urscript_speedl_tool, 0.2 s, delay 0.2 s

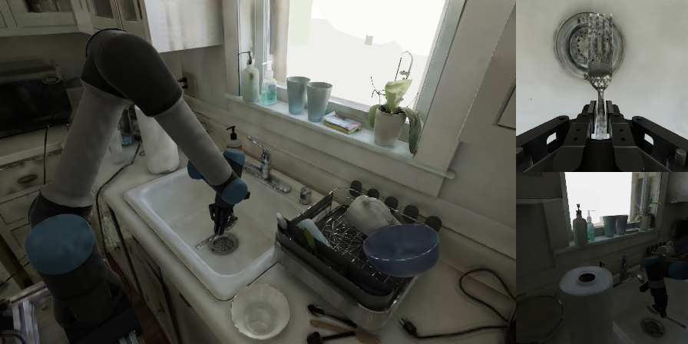R -137 743 768, -22 94 -26, 77 0 -64, 11. Camera 665, 0 54 84, 100 -1 0

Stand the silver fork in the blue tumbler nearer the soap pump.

speedl(in_tool([-0.069, 0.031, -0.220, -0.01, 0.36, 0.05]), a=5)
rq_move(255)
